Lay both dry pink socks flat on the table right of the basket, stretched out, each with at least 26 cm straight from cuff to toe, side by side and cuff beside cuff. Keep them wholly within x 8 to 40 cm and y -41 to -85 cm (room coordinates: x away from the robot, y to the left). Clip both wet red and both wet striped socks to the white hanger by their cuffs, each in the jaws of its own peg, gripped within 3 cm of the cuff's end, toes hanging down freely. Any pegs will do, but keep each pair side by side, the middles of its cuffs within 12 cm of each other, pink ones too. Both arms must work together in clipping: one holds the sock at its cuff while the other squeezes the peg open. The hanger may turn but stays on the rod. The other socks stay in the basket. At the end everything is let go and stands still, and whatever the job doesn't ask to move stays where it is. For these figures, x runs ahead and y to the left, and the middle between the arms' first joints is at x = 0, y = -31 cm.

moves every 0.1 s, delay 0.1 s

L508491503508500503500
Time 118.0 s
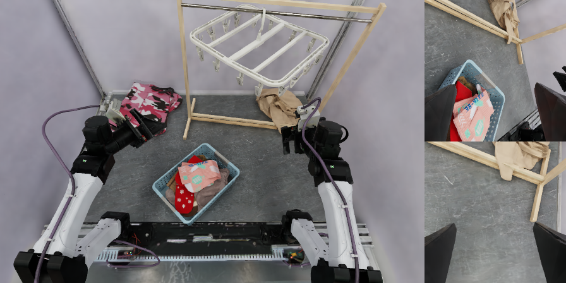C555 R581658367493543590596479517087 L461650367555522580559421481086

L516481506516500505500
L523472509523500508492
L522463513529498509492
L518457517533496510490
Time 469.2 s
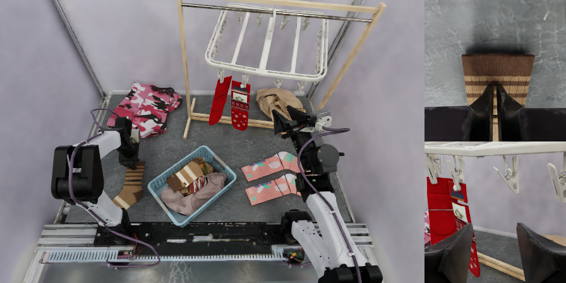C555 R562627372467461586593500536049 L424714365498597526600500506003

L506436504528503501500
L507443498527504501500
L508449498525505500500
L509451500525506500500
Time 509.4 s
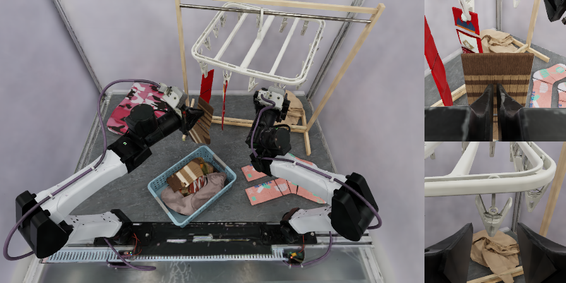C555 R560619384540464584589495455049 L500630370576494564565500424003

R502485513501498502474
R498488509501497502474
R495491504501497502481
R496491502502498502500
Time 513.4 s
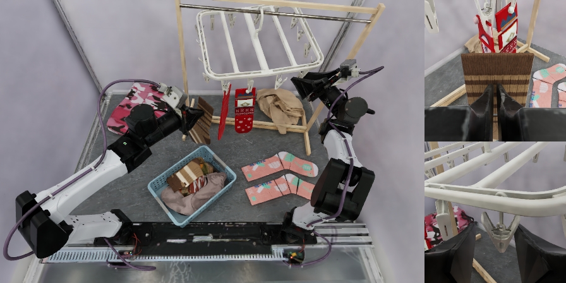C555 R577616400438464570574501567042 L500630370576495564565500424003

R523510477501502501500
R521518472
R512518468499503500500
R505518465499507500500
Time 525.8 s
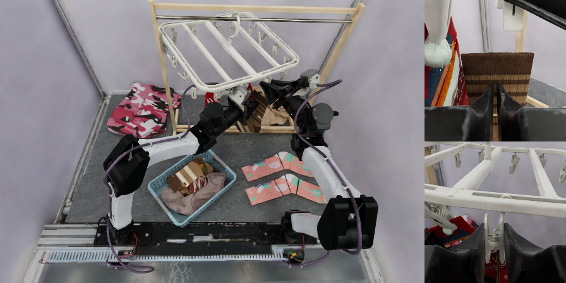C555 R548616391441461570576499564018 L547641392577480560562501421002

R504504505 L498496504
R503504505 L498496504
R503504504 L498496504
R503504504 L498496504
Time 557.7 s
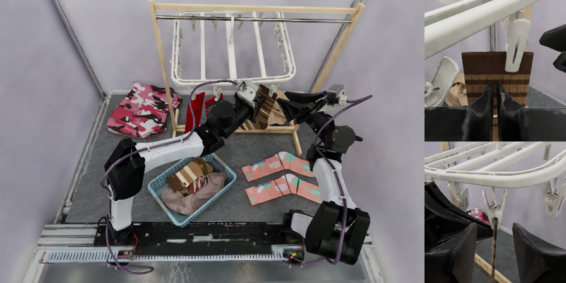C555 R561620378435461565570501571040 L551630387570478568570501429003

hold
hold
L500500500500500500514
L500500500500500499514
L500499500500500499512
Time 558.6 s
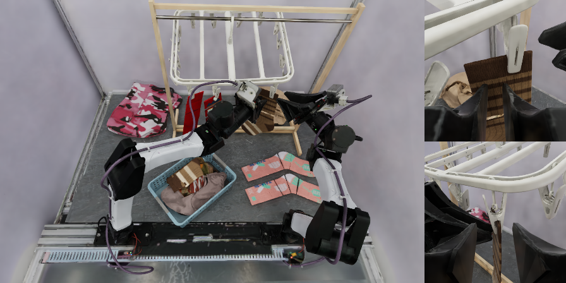C555 R561620378435461565570501571040 L551631387570479568570501428016

L499497500
L499497500
L494498492
L488499484
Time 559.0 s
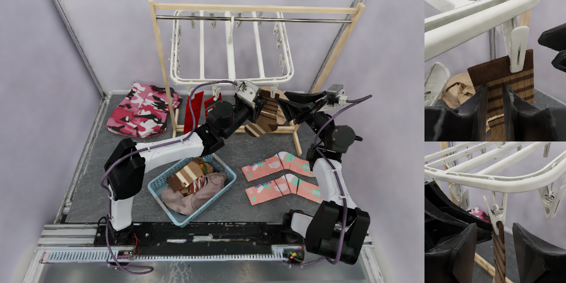C555 R561620378435461565570501571040 L551631387570478568570501428016

L485499472
L482488463
L484477453503500495500
L486475450504499495500
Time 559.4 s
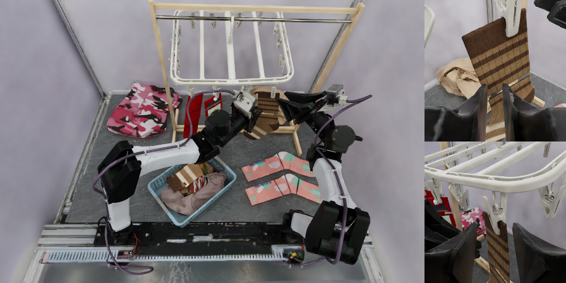C555 R561620378435461565570501571040 L547637378572483567569501427016

L488480464503498496500
L485490469500498500500
L480499471497499504500
L477504471495499507500
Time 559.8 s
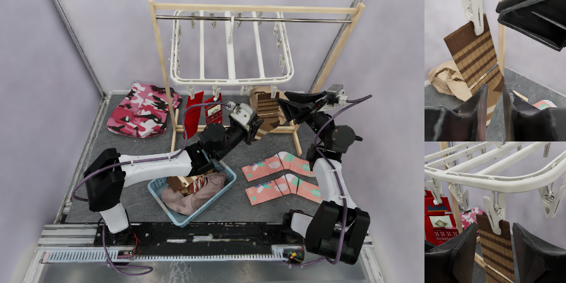C555 R561620378435461565570501571040 L545636366573482566567501426016

R506504493 L472506469492501510507
R513508487 L471510467489503513507
R514509485 L473516474488503514505
R518518482498502499500 L473524473486504516505
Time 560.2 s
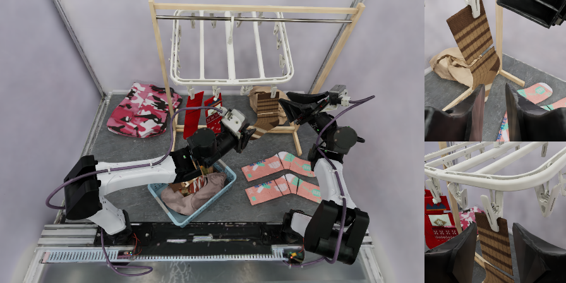C555 R565621377436461566571501570040 L536635358575491565565502424022

R519524480496504498500 L474531471484505518500
R518523482496504498500 L478534472485505517500
R519525486494508497505 L473532471484505517500
R518528492492510496505 L468531471483504517500
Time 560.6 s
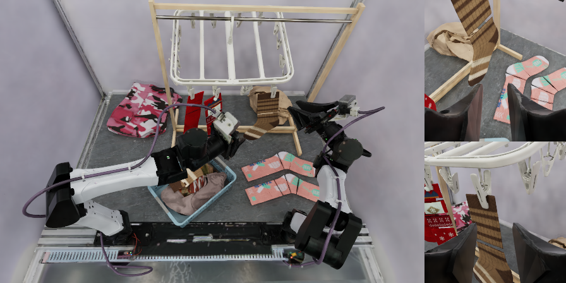C555 R572625373440464571576502565041 L529639351578507563563502422026

R517530495491511496500 L468529473484503517500
R520533499489512496500 L462526477483500516500
R522538503487513496500 L457524481484498515500
R525542505485514497500 L453521485484496515500
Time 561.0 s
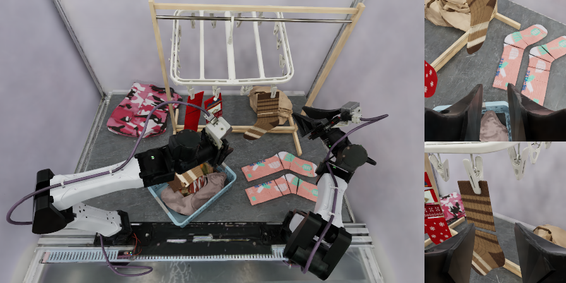C555 R577629370446471579583500556044 L519646345576527559561501421026

R526544504485515497506 L449515488485494513500
R526544504486515497506 L446511493485491512500
R526545504486515497500 L445508494486490512500
R521538504488511498500 L459504495489492509500
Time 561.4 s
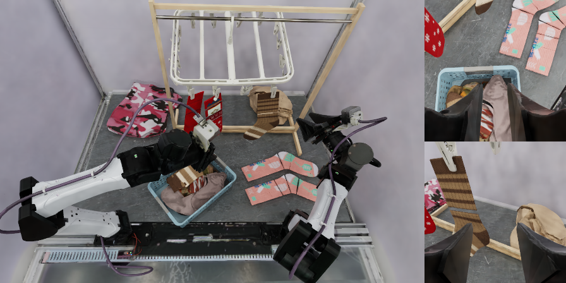C555 R583636370456482588589501545050 L505651344568543560566500425026

R522538504489512498500 L459504494489492509500
R524538504489514498500 L456506494488492509500
R526538503489516497500 L449506494487491510500
R521531502492513497500 L459502494490492507500
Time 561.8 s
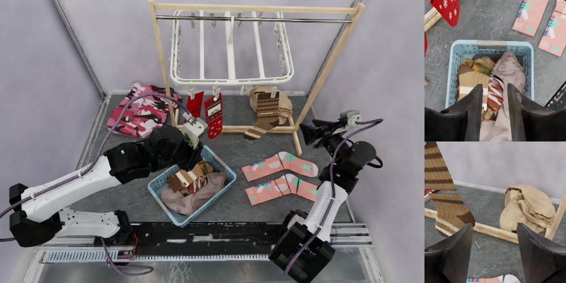C555 R589644371465491593594503535050 L493654344559554560572500430026

R522535506492513497505 L459503495491492506506
R523539510492513497505 L459507498492491506506
R526545513491514497500 L452512503492489507505
R521539510493511497500 L462509501494491506500
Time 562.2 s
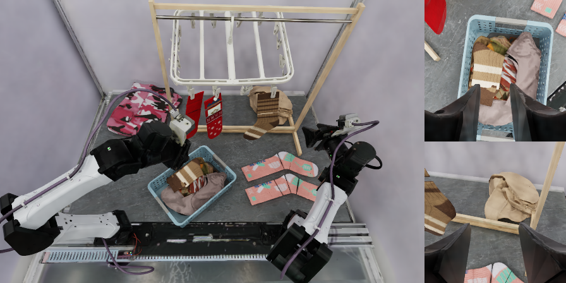C555 R594649372474496597597502526054 L484655345551560561577500436032

R517540513494509498500 L468515505497491504507
R513538516496507498500 L472524511499490503506
R512539520497507498500 L468531520501487502505
R509526516500505496500 L476520519502490501500
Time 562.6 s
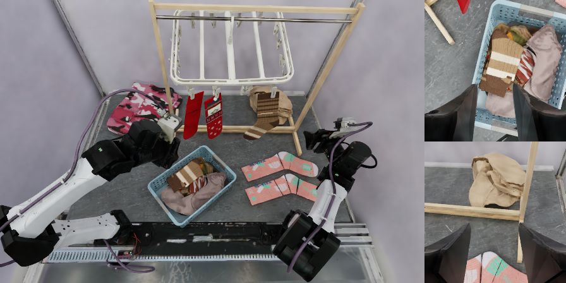C555 R600662376484505599599506516054 L472662349540564565585500448038

R510522516502506495500 L481513523506491498507
R510522517503506495500 L484511527509491497507
R510523520503505494500 L480518532510488497505
R508520516503504495500 L484513525508491498500
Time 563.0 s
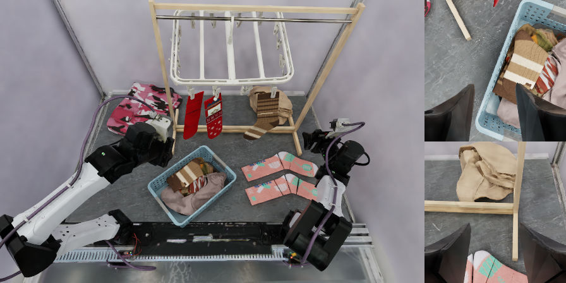C555 R604671382489509599599507511054 L465670356533562572591501458045

R509519515503505495500 L485510528509491497507
R509517516505505494500 L484509531511489497507
R509522520504505494500 L479516536512487497505
R506518515503503495500 L484511528509490498500
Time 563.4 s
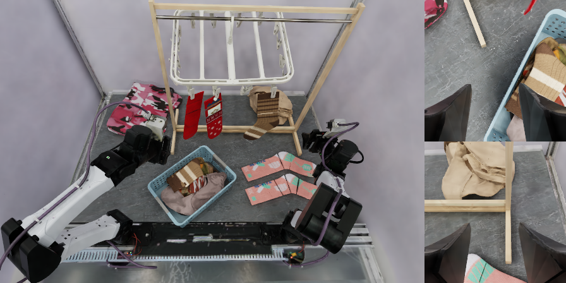C555 R607679387493511599600507506054 L461677363526557578595500468052

R507517516504504495500 L488508533512490498500
R508515517505505494500 L493507538515490498500
R509519521505505494500 L492512541516489498500
R510525523503505495500 L495514544517488499500
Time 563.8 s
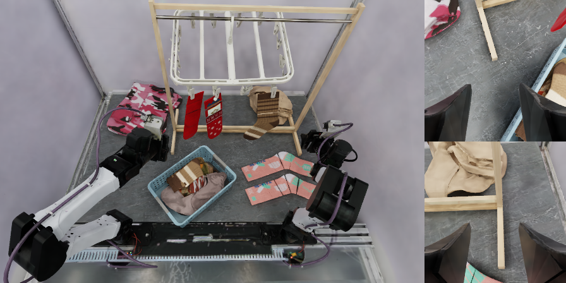C555 R610689392497515599600507502054 L459684371521550584597500476052

R513521524505506494500 L500508548520489498500
R512512524506506493500 L503500546522490498500
R509496520508504493500 L506497547523491498500
R506482514510502492500 L506495545524491497500
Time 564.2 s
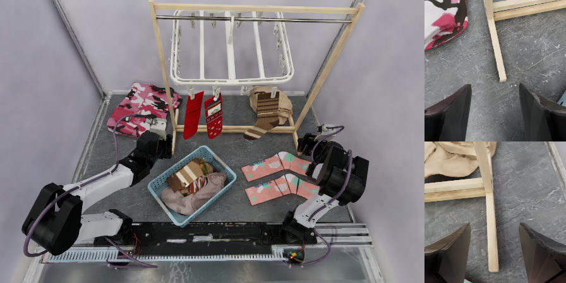C555 R613702397503521598600508495054 L459693383514541590599502484052

R503475510511501492500 L507493543523491497500
R501479507509500493500 L505490531519493498500
R499483505507499495500 L504485526518494498500
R498485505506499495500 L503483523517494498500
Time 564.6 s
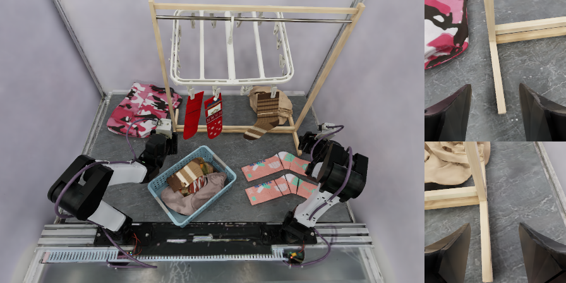C555 R615699398505516599600505494054 L462697392509528596599502490052

R498487504505499496500 L502490521514495499500
R498490503504499497500 L502496518510495500500
R500493502503500498500 L502493516510496499500
R500496501 L502489515510496499500
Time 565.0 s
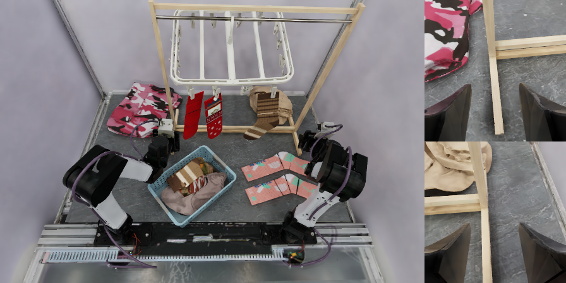C555 R614697399504512599600501495054 L463699397506520598600502493052

L503488515509496499500
L503489515508497499500
L504489516508497499500
R500502499 L504488515507497499500
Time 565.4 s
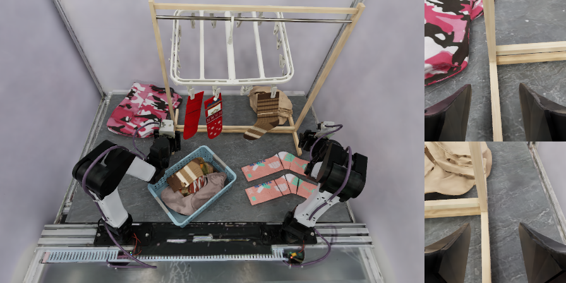C555 R614696399504511599600501495054 L463699399505516599600501495052

R500502499 L503488512506497500500
R500502499 L502487509505498500500
R500502499 L502487508505498500500
L502489507504498500500
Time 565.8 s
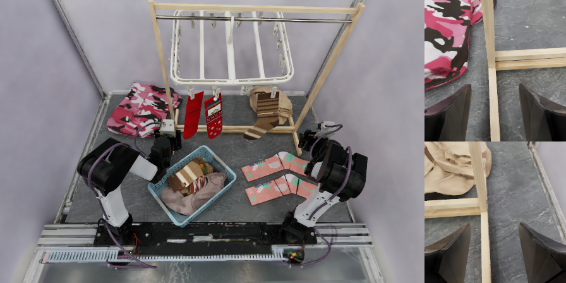C555 R614696399505511599600501495054 L464699400504513599600501496052

L502491507503498500500
L502493506
R500502499 L501496504
R500502499
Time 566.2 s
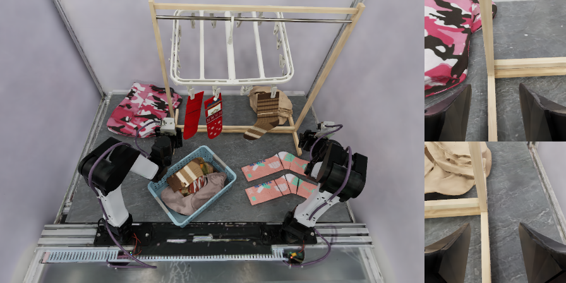C555 R614696399505511599600501495054 L464696402503510599600500497052

hold
hold
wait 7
R496501510499499501495 L498501509
R493501520499497501495 L496501519
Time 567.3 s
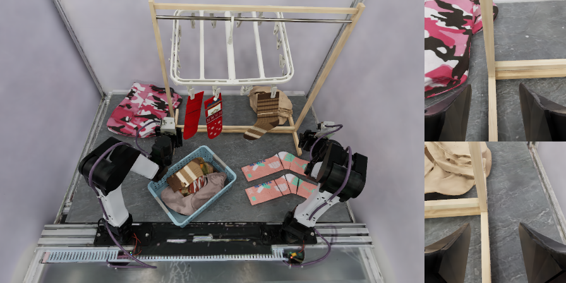C555 R614696399505511599600501495053 L464696402502510599600501498052

R489501530499496501490 L495500528500500500495
R487502536499496500493 L492501531499499501495
R489503535499497501492 L492503529498500501490
R491503533 L494504526498500501493
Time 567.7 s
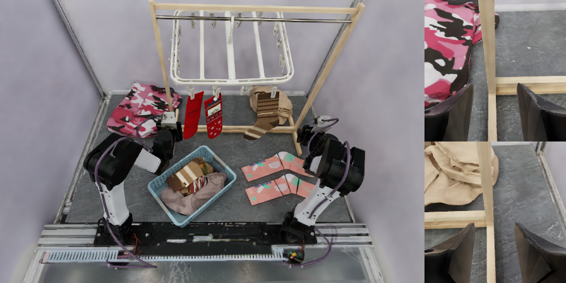C555 R611696409500511599600500500043 L464695411500508600600500500046

R495503530 L496506523497501501495
R497502528 L497506522497501502500
R498502526 L497506521497502502500
R499503526 L497505521498501501500
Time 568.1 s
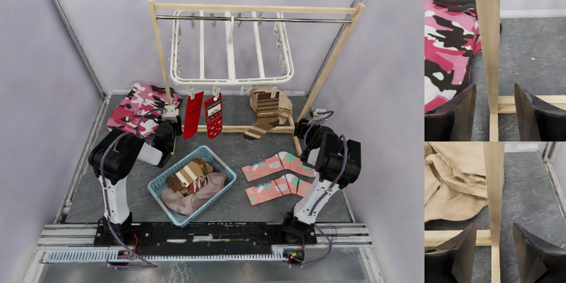C555 R610696417499510599600500501041 L464695419500509600600500500041

R499503519499500501460 L497506514498501501495
R499503512498500501460 L497506507498501501495
R498503505498499501472 L497505502497501501490
R499503504498500501489 L497503501498501501490
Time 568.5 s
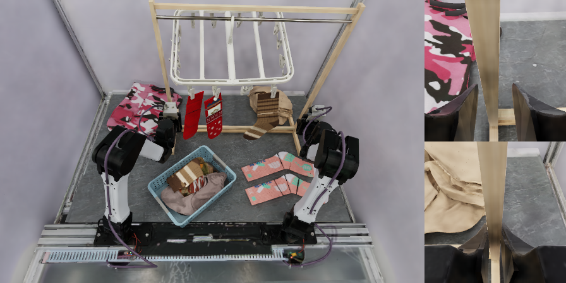C555 R610696421499510599600500501012 L464696422501509600600500499035

R499503504499500501489 L496503501498501501490
R499503504499500501489 L496501501499501501490
R499503503 L496501501499500501490
R499503503 L498500501500500500490
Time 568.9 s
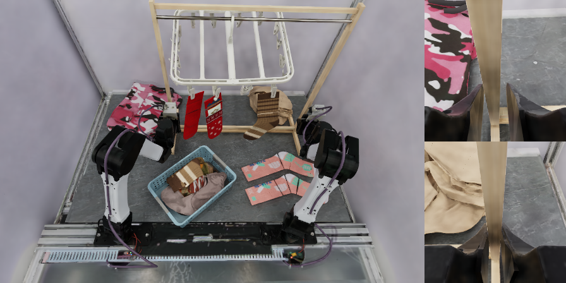C555 R610696421499511599600500501012 L463697422501511599600501499019

R499503502 L500499500500500500491
R499503501 L501498500500500500492
R499503500 L500498500500500500494
R499503499 L500498500500500500495
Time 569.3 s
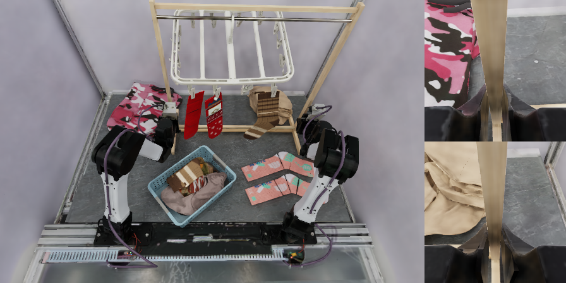C555 R611696422499511599600500501012 L463697422502511599600501498012

R499503499 L500498500500500500495
R499503499 L500498500500500500495
R500503499 L500498501500500500505
R501502499 L501498502
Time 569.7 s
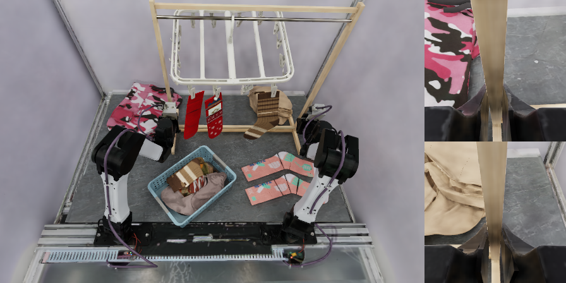C555 R611696422499511599600500501012 L463697422502511599600501498012

R503502500 L504499505
R506503500499501500490 L506498508501501500500
R509502500499502500490 L510498512501502500500
R512502500 L513498515502503500500
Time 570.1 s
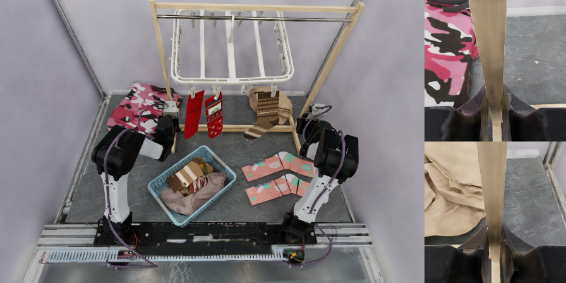C555 R611696423500510599600500500012 L463697424501512599600501498012

R516503499498503500490 L516498517502504500500
R518502499498503500490 L518498518502505499500
R521503498498504500490 L521499519502506500500
R522503498498504500490 L522499521502506500500
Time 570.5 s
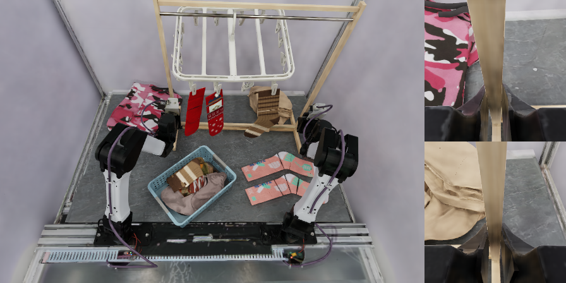C555 R613696423502510599600501498012 L465697428502513599600501498012

R524503497499504500490 L524499521502507500500
R524503497499504500490 L525499520502507500500
R524503497499504500490 L526499519502507500500
R524503497498504500490 L525500517502507500500
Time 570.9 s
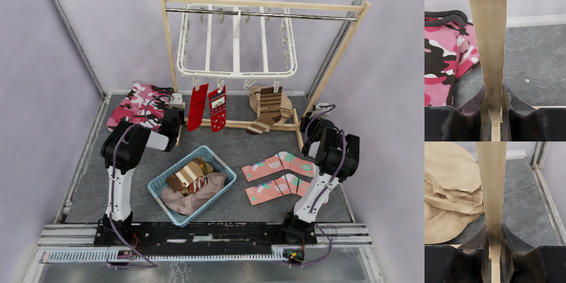C555 R617696424506510599600501494012 L470697435506512599600500494012

R521503496498503500490 L522500512502506500500
R519503496498503500490 L520500509502505500500
R518503495498503500490 L519500508502505500500
R518503495498503500490 L519500508501505500500
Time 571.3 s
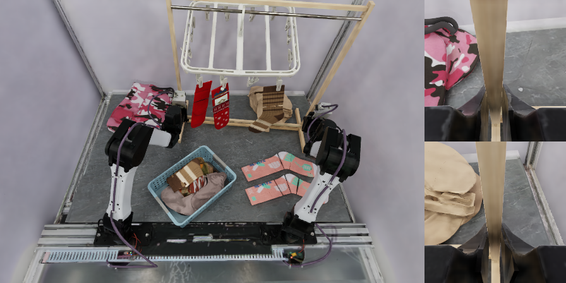C555 R620696425508510599600501492012 L473697439508512599600500492012

R516503495 L518500506501505500500
R516503495 L518500505501505500500
R516503495 L518500506502505500500
R517503496 L519500506502505500500
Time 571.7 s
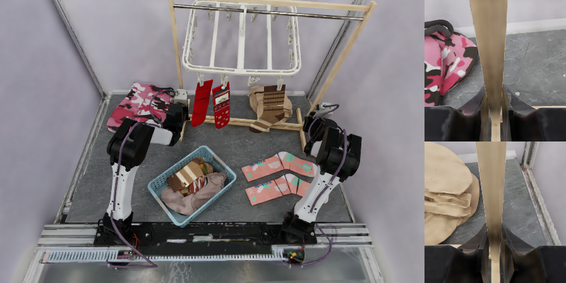C555 R621696425509510599600501491012 L474697441509513599600500491012

R516503495498502500490 L518500505502505500500
R515503495 L517500504502504500500
R514503495 L515500502502504500500
R513503495 L515500502502504500500
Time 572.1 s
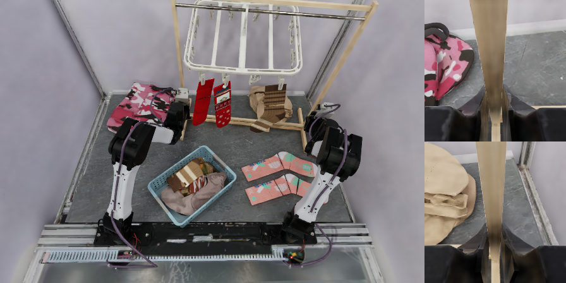C555 R622696425510510599600500490012 L476697442510513599599500490012

R512503495 L514500500502503500500
R512503495 L514500500502503500500
R511503495 L513500500502503500500
R509503495 L511500500502503500500
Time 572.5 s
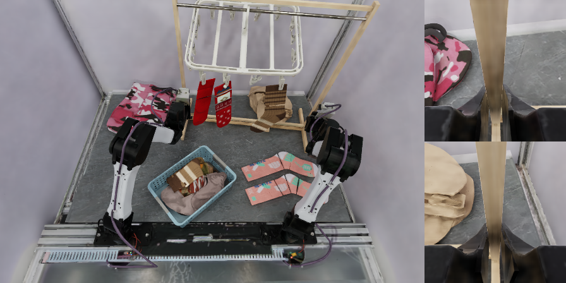C555 R624696424510510599599500490012 L477697442511513599599500489012

R505503496 L508500501502502500500
R502503498 L504500500
R501503498 L502500500
R500503498
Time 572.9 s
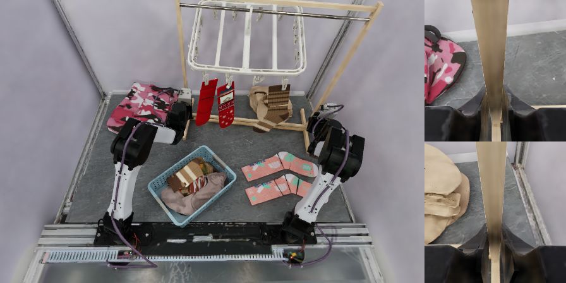C555 R625696424510510599599500490012 L479697442512512599599500487012

R500503498
R499503499
R499503499
R499503499
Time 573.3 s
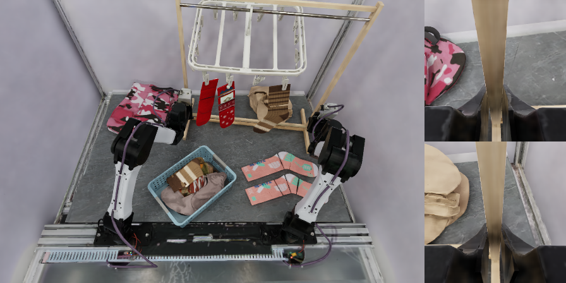C555 R626696424510510599599500489012 L479697443513511599599500487012

R499503499
R499503499
R499503499
R500503497 L502501500
R501503495 L504500500
R502503493 L504501500500500500529
R503503491 L504500500500500500529
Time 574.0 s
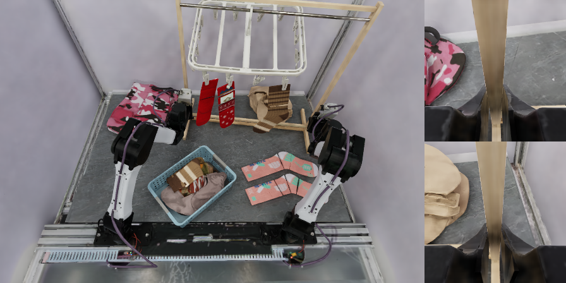C555 R626696424511510599599500489012 L480697443513511599599501487017

R503503491499500501529 L502500487499500500523
R502503492499500501529 L496500474
R500501481500500501526 L492500461497499500500
R494485476505499498500 L490492454497499499500
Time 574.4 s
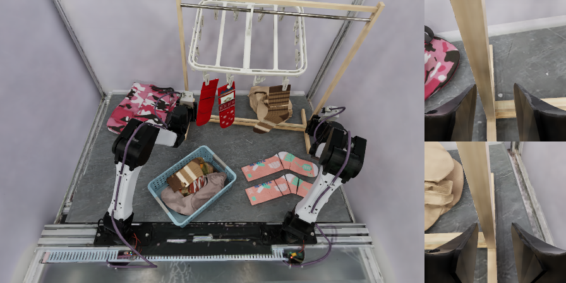C555 R628701420512518598599503487038 L481700438515512598599502484040

R486474476506497496500 L489473455497500498500
R482460481508496495500 L488465457495501498500
R482452492510495494500 L487470463493501499500
R476456500507493494500 L487481460487502501500
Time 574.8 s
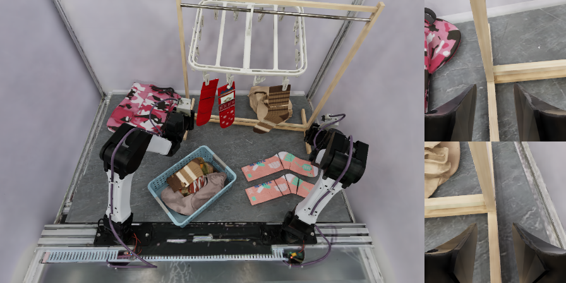C555 R625703410514525596599506485039 L479692424519514597598503481040

R470466505502492495500 L487495456481504503500
R467472508499492495500 L487507455477504504500
R463472515497491495500 L487507451475505504500
R466468520497492495500 L486507448474505504500
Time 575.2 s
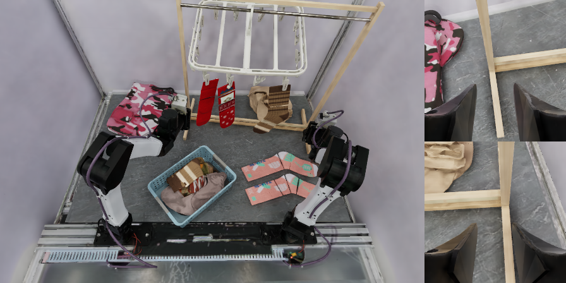C555 R618703408509534594599506489039 L477684414524523594597504475040

R472465523498493495500 L485512449474504504500
R476464529497495495500 L485513446473505505500
R478466533495496495500 L485514443471505506500
R481468533497496495500 L486515449473504505500
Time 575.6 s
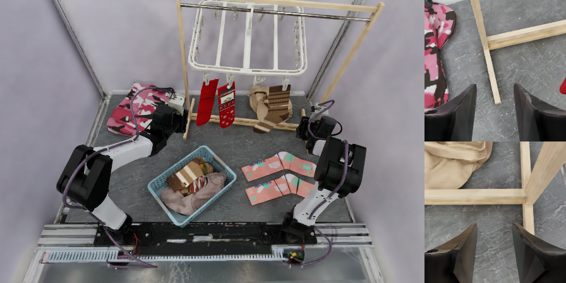C555 R612700412505546589600505492039 L475682402530540587594504466040

R482473538494496496500 L491509448473505506500
R483485539489497497500 L496504448474507507500
R482490544485497498500 L502504445473509509500
R479489545484497498500 L506505442472510511500
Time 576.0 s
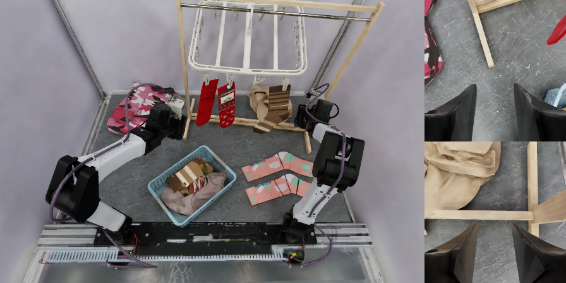C555 R609696423505557582600503492039 L475682391533557575591502458040

R482489532490497498500 L509508441472511513500
R486491518496497498500 L508510441472511514500
R489493507 L507514442472511515500
R491489510504498499500 L506518443471511517500
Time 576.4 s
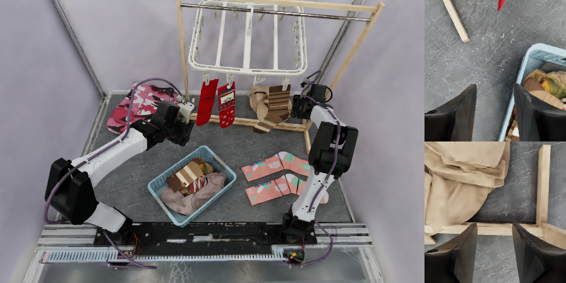C555 R607697427504569572600503493039 L482679378537572559583502444040

R492484516508497498500 L507525446471510518500
R492482519510497498500 L507527451473509518500
R492481519510497498500 L501525459478506515500
R493481519510497498500 L498524467482504514495
